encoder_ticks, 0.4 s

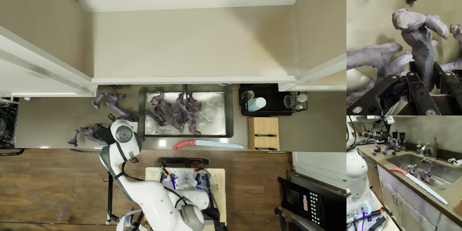R joints 3 -8 37 -115 27 134 73, 451 454 252, 18 49 -86, 68 57 46, 26. Camera 420 54 1150, 9 6 -99, 5 -100 -6
2081,1957,2466,736,2354,3573,2883,26

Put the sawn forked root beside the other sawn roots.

2086,1995,2493,762,2319,3589,2903,0
